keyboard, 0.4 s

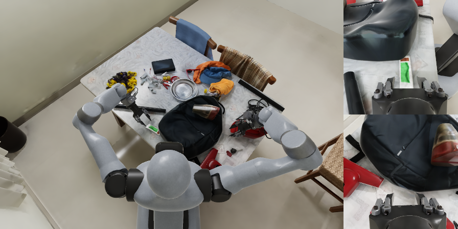R 384 1176 539, -43 90 12, 17 -5 98, 51. L -146 1266 646, 57 73 -38, -56 0 -83, 53. Camera 1318, 1 87 49, 100 -1 0

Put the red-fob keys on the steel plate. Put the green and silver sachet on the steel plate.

R> d60 f73 s72 k2 q4 j2 x1
